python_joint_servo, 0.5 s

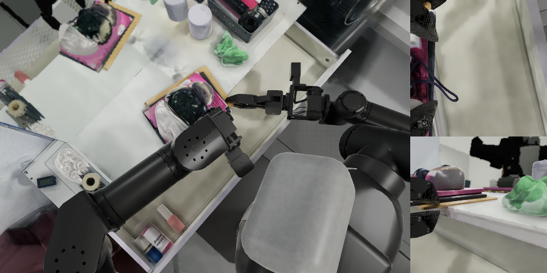R joints 53 -36 -19 -135 -122 20 1, 336 -198 2, 80 55 -22, -18 -13 -98, 10. L joints 80 163 77 -117 -12 1 -79, 323 -73 8, 18 -4 -98, 22 97 1, 92. Camera 227 43 792, 11 -13 -99, -75 -66 0
right.servo_j([0.924, -0.636, -0.333, -2.364, -2.123, 0.348, 0.009])
right.gripper.move(0.010)
left.servo_j([1.402, 2.846, 1.351, -2.048, -0.209, 0.017, -1.377])
left.gripper.move(0.092)

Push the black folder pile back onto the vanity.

right.servo_j([0.928, -0.629, -0.325, -2.365, -2.119, 0.350, 0.018])
right.gripper.move(0.000)
left.servo_j([1.437, 2.839, 1.364, -2.029, -0.231, -0.018, -1.390])
